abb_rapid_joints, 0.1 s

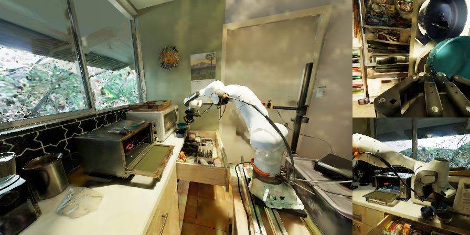R joints -33 36 -16 -80 29 123 19, 579 -509 109, 30 4 -95, 93 18 31, 4. Camera 239 658 480, 36 -91 -23, -93 -36 -5
MoveAbsJ [-33.4,35.9,-15.8,-79.6,28.9,123.4,19.2], vmax, fine, tool0;
g_MoveTo 3.6;

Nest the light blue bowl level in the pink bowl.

MoveAbsJ [-34.6,41.0,-16.1,-71.6,28.7,119.7,23.4], vmax, fine, tool0;
g_MoveTo 0.1;
